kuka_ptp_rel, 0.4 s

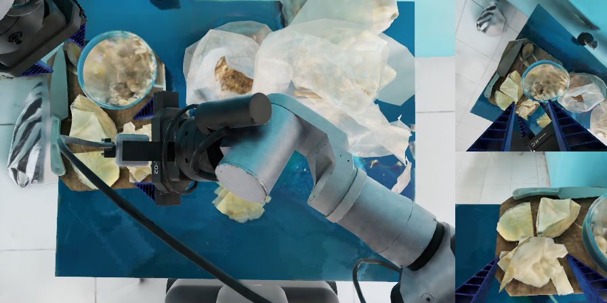R joints -50 -14 49 -78 -65 56 -132, 341 167 64, -1 73 -68, 100 3 1, 102. L joints -75 53 -47 -70 80 100 20, 459 238 210, -1 0 -100, 62 -79 0, 50. Camera 305 -2 870, 4 4 -100, 1 -100 -4

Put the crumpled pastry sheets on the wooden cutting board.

R: PTP_REL {A1 0.80, A2 -4.98, A3 -1.55, A4 -7.53, A5 -1.15, A6 3.18, A7 2.57}
R: GRIP(102.9)
L: GRIP(50.3)
